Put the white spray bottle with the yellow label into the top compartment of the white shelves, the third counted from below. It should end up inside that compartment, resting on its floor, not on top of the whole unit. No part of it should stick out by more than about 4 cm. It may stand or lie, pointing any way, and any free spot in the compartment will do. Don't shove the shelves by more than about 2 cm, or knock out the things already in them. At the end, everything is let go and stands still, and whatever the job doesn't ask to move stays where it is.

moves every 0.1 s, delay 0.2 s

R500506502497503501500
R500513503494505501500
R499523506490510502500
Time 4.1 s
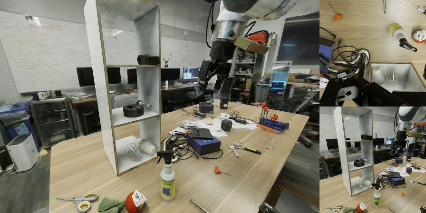C517 R548524369485598514420496440088e612442255

R498530508486514503500
R497535511483517504500
R497538514481518504500
R496539515480519504500
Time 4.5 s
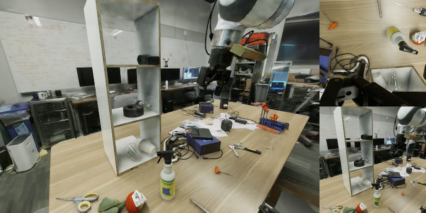C517 R548531370484598507416490447088e609441260

R496539516480520504500
R495538516480520504500
R495538515479520503500
R494538515479520503500
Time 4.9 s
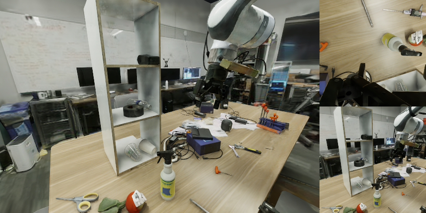C517 R547544372479598492408478466088e603441272

R494538515479520504500
R493538516480519504500
R493538516479519504500
R493538516479519504500
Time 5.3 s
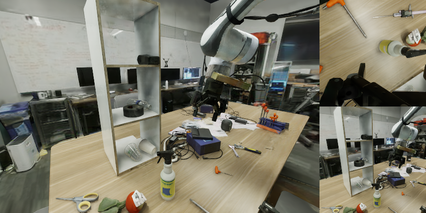C517 R546557375473594478405470490088e595443285

R493538516479520504500
R492539516479520504500
R492539515479520504500
R491538515479519504500
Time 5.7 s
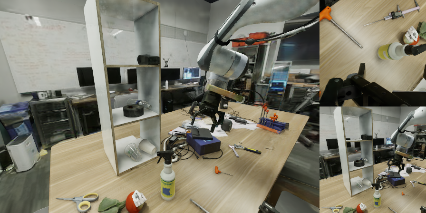C517 R545570377464587466407466514088e589448299

R491538515479519504500
R490538515480519504500
R489538515480519505500
R488538514479519505500
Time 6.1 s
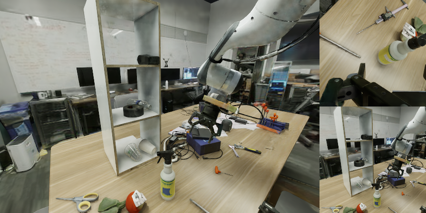C517 R544582379453578458413468538088e585457313

R487538513479519505500
R486538513479519505500
R484538512479520505500
R483537511479520506500
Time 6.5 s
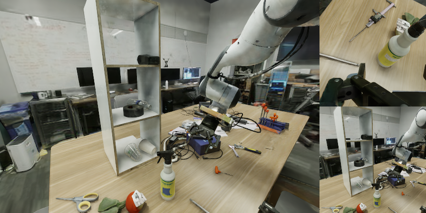C517 R542595381442568454423475559088e583467324

R483534510480519506500
R486524509484514505500
R486519508486512504500
R486513508488511504500
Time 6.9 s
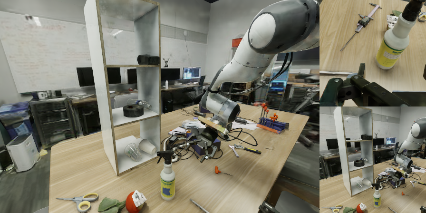C517 R538608382431557455437484576088e583479334

R486510507489510504500
R487509506489509504500
R490505506491507503500
R491503506492507503500
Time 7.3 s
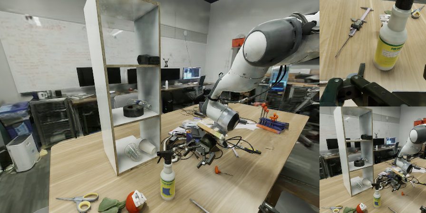C517 R536614382426551456444491582088e584485338

R491502506493506503500
R491501505493506503500
R491501504493506503500
R491502503493506503500
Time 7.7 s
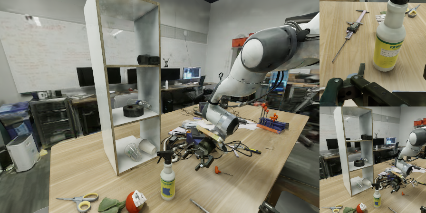C517 R534617382423547457449496586088e584489340

R492500504494505503500
R494498505496504503500
R495495506497503502500
R496493506497503502500
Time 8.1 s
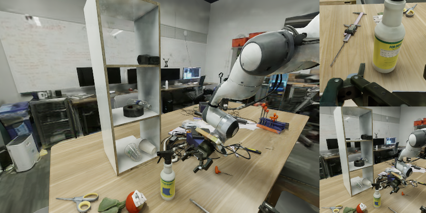C517 R532619381421545458452499588088e584491340

R496493506497502502500
R497493505498502502500
R498495504498502502500
R499497503
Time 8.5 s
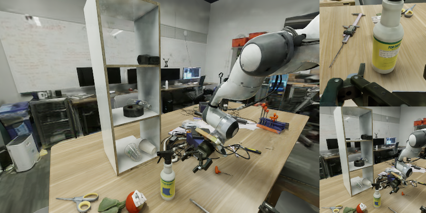C517 R532619382420544459454499589088e584492341

hold
hold
hold
hold
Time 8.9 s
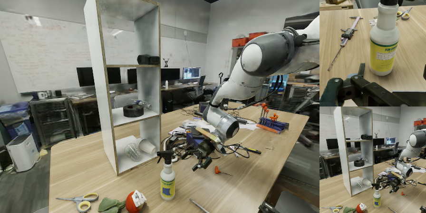C517 R531618383419542459455500589088e585492341

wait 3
R490503493
R480506486
R468510480
R462515475
R468515476501499497500
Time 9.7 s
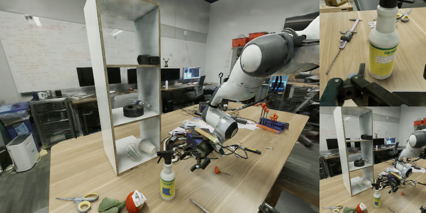C517 R529618382418541459455500589088e585492341

R469515477502499497500
R473513480502500497500
R477511482502501498500
R481510484503501498500
